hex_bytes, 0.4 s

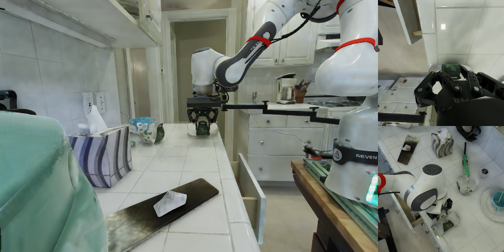R 61 195 845, 3 96 28, -100 0 9, 56. Camera 450, -1 21 98, 100 2 0

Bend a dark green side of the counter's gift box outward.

86A80080B8035DD7F8931
